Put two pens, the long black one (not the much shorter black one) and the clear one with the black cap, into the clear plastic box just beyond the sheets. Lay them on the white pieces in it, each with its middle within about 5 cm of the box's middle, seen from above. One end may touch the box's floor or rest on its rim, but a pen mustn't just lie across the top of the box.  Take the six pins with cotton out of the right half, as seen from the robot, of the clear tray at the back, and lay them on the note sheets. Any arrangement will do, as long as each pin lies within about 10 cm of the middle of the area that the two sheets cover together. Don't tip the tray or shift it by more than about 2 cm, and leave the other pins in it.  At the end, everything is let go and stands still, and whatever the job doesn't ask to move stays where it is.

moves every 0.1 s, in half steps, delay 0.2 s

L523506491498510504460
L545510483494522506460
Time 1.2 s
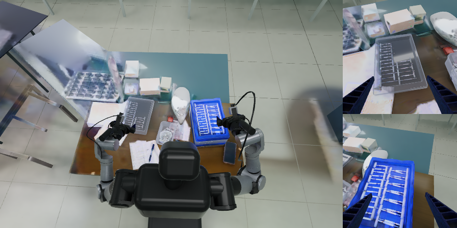C563 R583770391480557580597501525104e607773294 L425801393522557579596503471104e411789282

L580518469489538511460
L602524460489550515460
L615526457489554517464
L613526458491554520480
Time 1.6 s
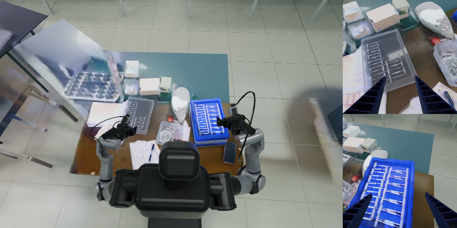C563 R583770391480557580597501525104e607773294 L433803389531562572590505457058e409788283

L617526459495554520494
L615530459495552522500
L613532458497554522500
L612530460501554522500
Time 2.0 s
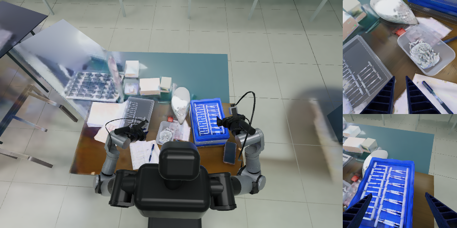C563 R583770391480557580597501525104e607773294 L460810379548573549561513422023e408786292

L610536462503552522500
L614536463505552522500
L610540464507552522500
L610542466509552521500
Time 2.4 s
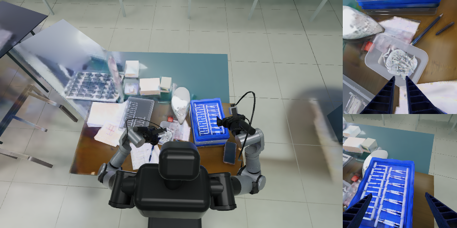C563 R583770391480557580597501525104e607773294 L484817371550581531523522405023e414786304

L606548470511552521500
L606550472513552521500e563490554
L599554480517548517500
L593558485519546515500
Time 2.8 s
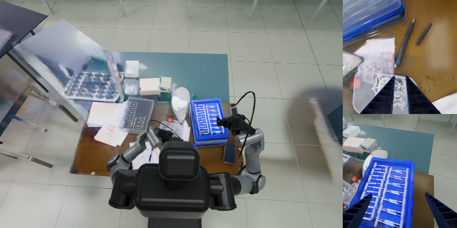C563 R583770391480557580597501525104e607773294 L506826364546587519482530406023e426786315

L565546490513532511500
L540530494510520507500e518474535
L516516499504510504500e500476530
L500506502
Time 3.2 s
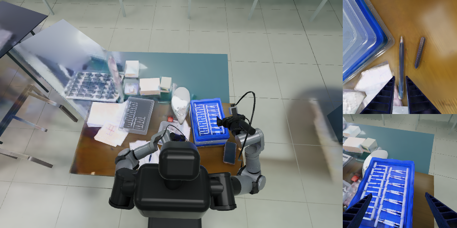C563 R583770391480557580597501525104e607773294 L522835362543589516456537418023e436785321

L498502502
hold
hold
L493522510500498500500
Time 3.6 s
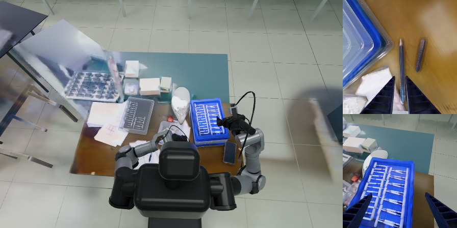C563 R583770391480557580597501525104e607773294 L524837362542589516452537421023e436781325

L489540519
L489548517500496502500e491490510
L495544514e495484516
L499528510
L500516506
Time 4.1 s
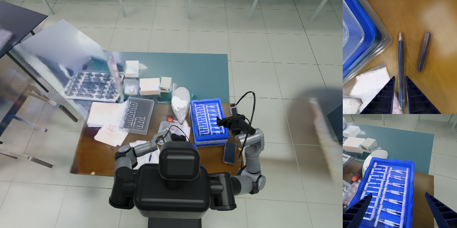C563 R583770391480557580597501525104e607773294 L523844365542589517453538420023e435781325

L498508500500500500477
L496508498498500502477e496492508
L498504498500500502489e497490510
L498504498500500502489
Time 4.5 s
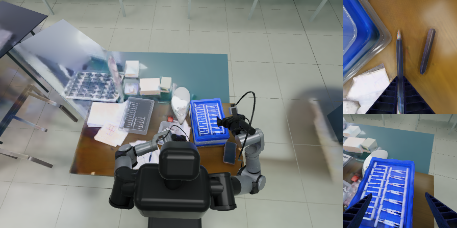C563 R583770391480557580597501525104e607773294 L524847366542589517453538420011e436780326

L496504498500500500489
L496504498
L496504498
L496504498
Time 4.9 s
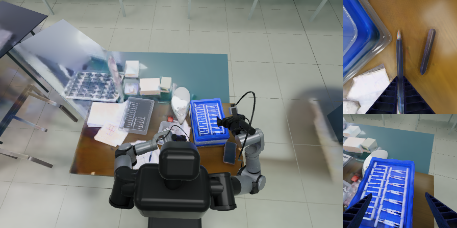C563 R583770391480557580597501525104e607773294 L524847366542589517453538420011e435779328

L496504498
L496504498
L496504498
L496504498
L496504498
L500480492498502500490
L505456484498506500490
L503412476496498498490
L492384467494488500490
L467404482492464500490e483478515
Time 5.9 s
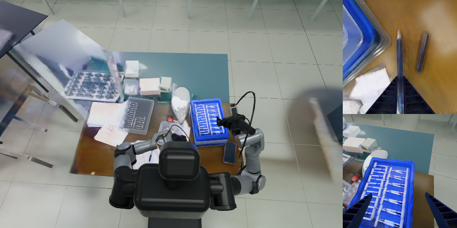C563 R583770391480557580597501525104e607773294 L523841363542590515452536420011e434778329

L444436499490442501490
L437470512490434503490
L447486519490430501490
L453498521488428499490
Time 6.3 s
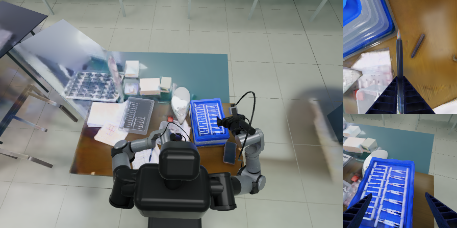C563 R583770391480557580597501525104e607773294 L515825360536591519475529408011e431774331

L459500524490430497490
L460504528490430497490e502492508
L464506530488428495490e503484514
L464506534492428496490
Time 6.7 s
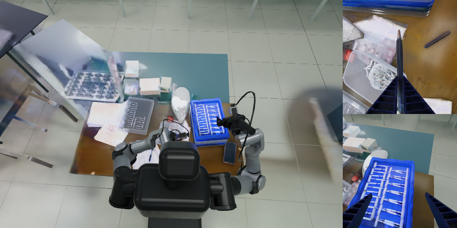C563 R583770391480557580597501525104e607773294 L503824365521594528533520408011e433777329

L470506532492428494490
L476508531492428492490e515492511
L478506533492426492490e513486517
L478504535494428494490
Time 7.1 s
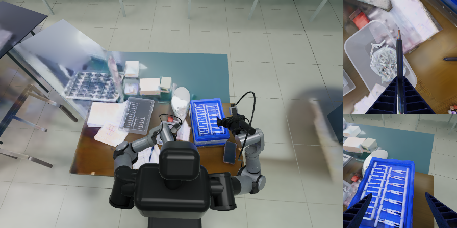C563 R583770391480557580597501525104e607773294 L496826372509595530578512438011e435777330

L484506533496428492490
L488506531499430490490
L488506529499432490490e513484515
L493504522498450492490e501476520
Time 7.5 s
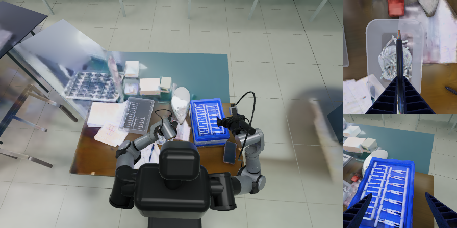C563 R583770391480557580597501525104e607773294 L492828379499596529599505488011e439776331

L493500520502470498490
L500500508502486500490
L504498502
L504496502e496492506
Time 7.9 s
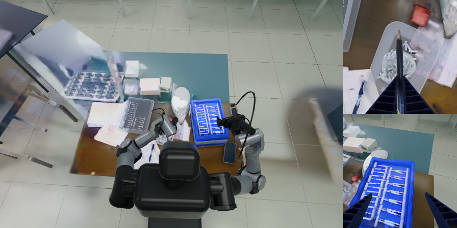C563 R583770391480557580597501525104e607773294 L490829383494596527598500520011e441774333

L504498502e496492506
L500498504
hold
hold
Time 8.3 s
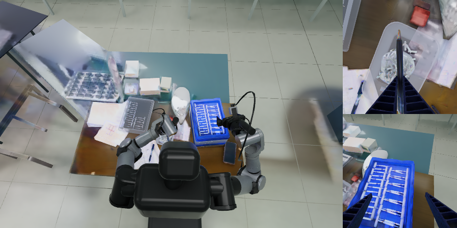C563 R583770391480557580597501525104e607773294 L490828383494596527598500521011e441773334

L502516498500502498490
L504532494500506498490
L500546494
L498552498e490494503
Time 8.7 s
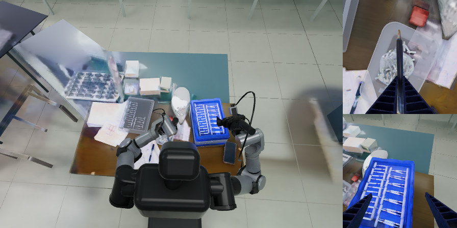C563 R583770391480557580597501525104e607773294 L491830383495596528598499520011e440773334

L498540496e489488509
L494522502
L500508500
hold
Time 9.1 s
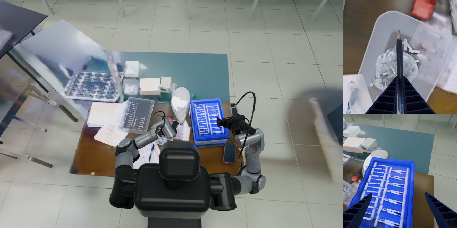C563 R583770391480557580597501525104e607773294 L491839382495596528598499519011e438774333

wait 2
L502502500498500500514
L502502500498500500508
L502500500500500500505
hold
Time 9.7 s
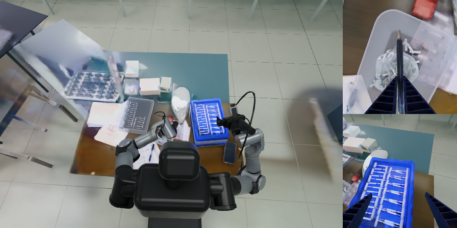C563 R583770391480557580597501525104e607773294 L490840383495596527598500519017e438773333

hold
hold
L500478500500500500510
L500458500500500500510
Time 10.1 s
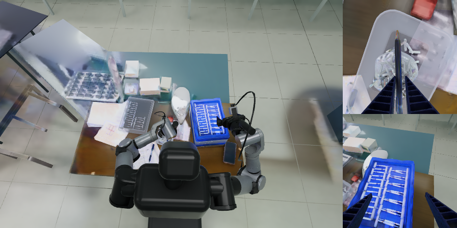C563 R583770391480557580597501525104e607773294 L491840383495596527598500519020e438773333

L479438477502508500506
L457430449504516500500
L442454425506524500500e397474486
L433478412506528498500e381468473
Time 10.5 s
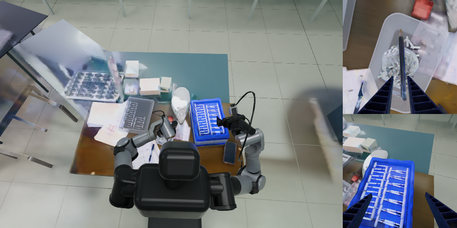C563 R583770391480557580597501525104e607773294 L489832380495596527599500516029e436772334

L426500402506532500500
L428508400506530500500
L437530408504526500500
L444550421502524500500e418476429
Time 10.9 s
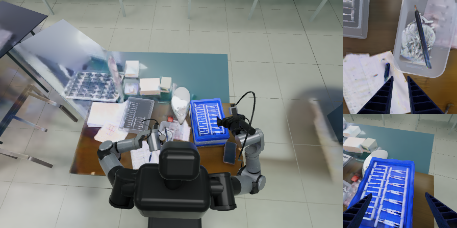C563 R583770391480557580597501525104e607773294 L473826361502595533600500495029e411767326

L465550448500514500500e452484455
L485542477
L496522494
L496508496
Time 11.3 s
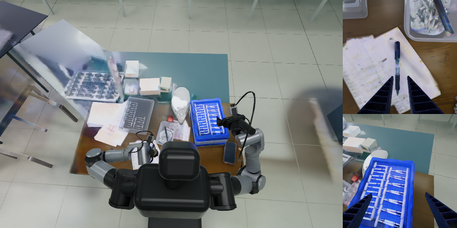C563 R583770391480557580597501525104e607773294 L464835348506594534598500482029e397764314

hold
hold
L494522504
L490542507500502500500
L488546503
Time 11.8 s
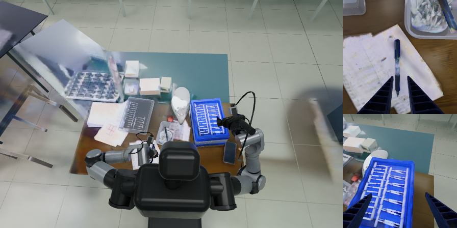C563 R583770391480557580597501525104e607773294 L464837348507594534598500482029e397765313

L490540501
L496528500
L498516498
L500506500500502500471
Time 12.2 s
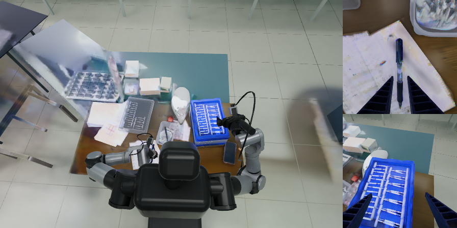C563 R583770391480557580597501525104e607773294 L462845349507594534598500481029e396767311

L500504500500502500471
L498502500500500502485
L496502500500500502488
L498502500500500500488
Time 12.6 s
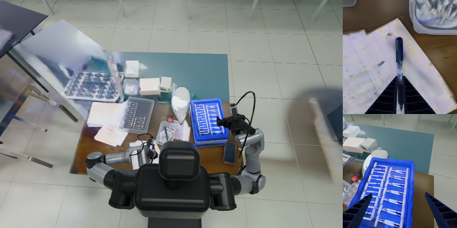C563 R583770391480557580597501525104e607773294 L463847349507594534598500480013e397767310

L498500500500500500488
hold
hold
hold
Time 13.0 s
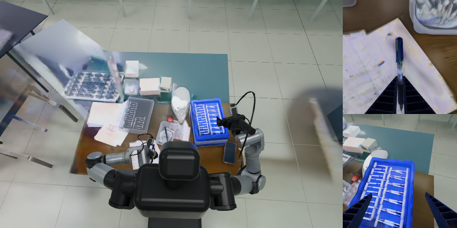C563 R583770391480557580597501525104e607773294 L462847349507594534598500480013e397767311

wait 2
L500476500
L500452500
L509410513502498498490
L513380519
L540408562504488498490
L562450598504478498490
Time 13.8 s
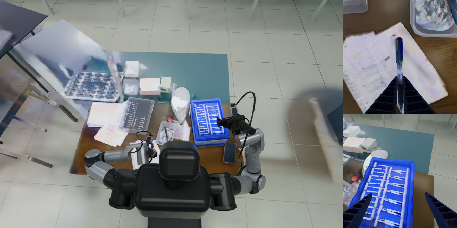C563 R583770391480557580597501525104e607773294 L462834348505595532598501481013e397763315

L572478612502474498490
L569490616502470498490
L568498610502472498490
L564500606502474500490e597480558
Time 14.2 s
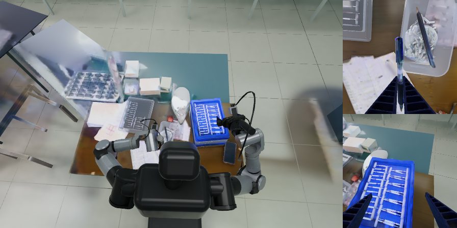C563 R583770391480557580597501525104e607773294 L474825367501594534600500496013e411763329

L540514564500482500490e560480536
L514526527500492500490
L504522504
L504506500
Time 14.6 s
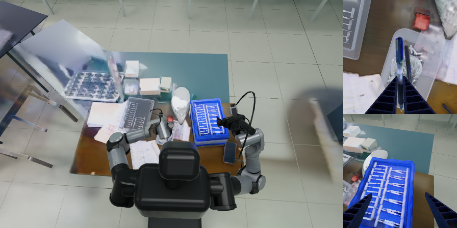C563 R583770391480557580597501525104e607773294 L484826384496594534599500512013e427762338

hold
hold
hold
hold
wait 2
